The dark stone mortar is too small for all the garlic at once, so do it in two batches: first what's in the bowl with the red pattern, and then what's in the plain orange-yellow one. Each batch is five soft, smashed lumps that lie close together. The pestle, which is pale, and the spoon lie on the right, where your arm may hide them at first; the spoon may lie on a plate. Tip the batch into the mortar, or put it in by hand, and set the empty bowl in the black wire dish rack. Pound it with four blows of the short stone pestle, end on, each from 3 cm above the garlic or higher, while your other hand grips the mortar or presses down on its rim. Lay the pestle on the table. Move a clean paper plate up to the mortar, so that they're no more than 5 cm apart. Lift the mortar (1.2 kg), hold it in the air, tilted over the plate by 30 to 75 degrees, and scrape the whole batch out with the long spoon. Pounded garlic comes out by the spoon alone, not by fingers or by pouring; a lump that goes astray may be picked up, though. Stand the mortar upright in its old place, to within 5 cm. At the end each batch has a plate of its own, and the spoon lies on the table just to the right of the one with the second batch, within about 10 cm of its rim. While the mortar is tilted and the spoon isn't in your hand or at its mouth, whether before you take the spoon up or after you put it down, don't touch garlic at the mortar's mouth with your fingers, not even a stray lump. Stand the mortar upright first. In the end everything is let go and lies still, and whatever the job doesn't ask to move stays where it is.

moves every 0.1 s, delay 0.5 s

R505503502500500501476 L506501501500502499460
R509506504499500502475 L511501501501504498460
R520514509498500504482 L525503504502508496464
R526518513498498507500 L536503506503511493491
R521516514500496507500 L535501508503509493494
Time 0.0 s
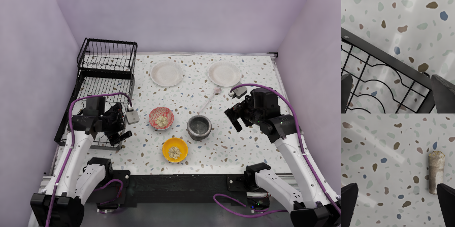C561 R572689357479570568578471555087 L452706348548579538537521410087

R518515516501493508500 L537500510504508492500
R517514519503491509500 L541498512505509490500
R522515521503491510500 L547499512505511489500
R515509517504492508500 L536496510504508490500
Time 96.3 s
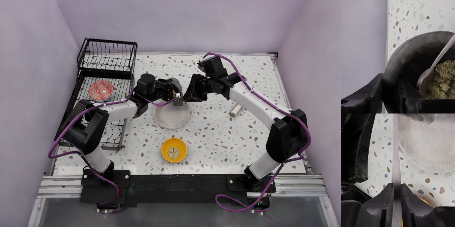C561 R515692377439573531578562506010 L506697401575532557503586449017

R510517477486493493491 L507467506512501491490
R508518472487494494491 L506466507513501491490
R507517469487495495491 L505465509513500491490
R506514467489496496491 L503465511514499491490
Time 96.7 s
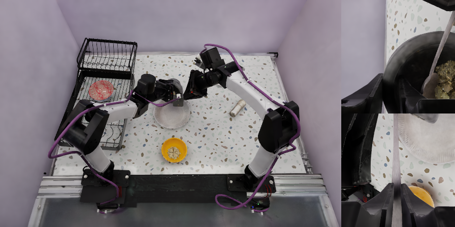C561 R516692378440577522579561505010 L507697400576532556502585448017

R506513464490497496491 L502465512514498491490
R506511458491497497491 L501465513514497491490
R508507456492498497491 L501465513514497492490
R510503455492499497491 L500465514515496492490
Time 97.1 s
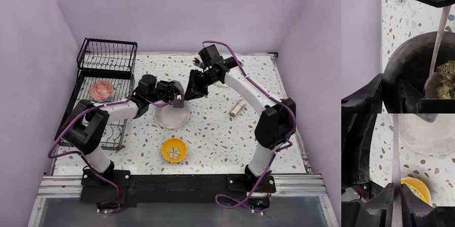C561 R517692376442580515581558505010 L508698398578533553500584446017

R511501455493501498491 L498464516515495492490
R518499457496503499491 L497465516515495492490
R522498460498504499491 L497465516515495492490
R522497468500505500491 L499466514514496492490
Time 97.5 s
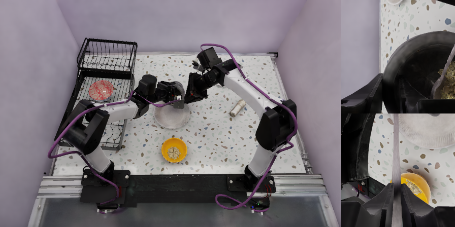C561 R516693372443581513582557506010 L509698397579533551500584446017

R520499475501505500491 L500468512513497493490
R518503479500504500491 L501469510513498493490
R517506481499504499491 L502469509512499493490
R516507484498503499491 L503469508512500492490
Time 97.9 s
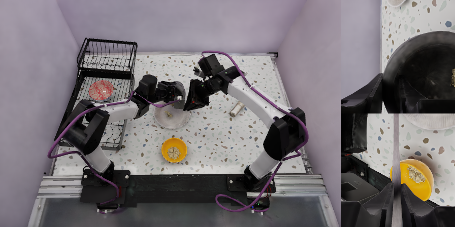C561 R518691362442581513582557506010 L510697397580532551500584446017

R515508485498503499491 L504469508512500492490
R515508485498503499491 L504469508512500492490
R515508484498503499491 L504469507512501492490
R515508485498503499491 L505469507512501492490
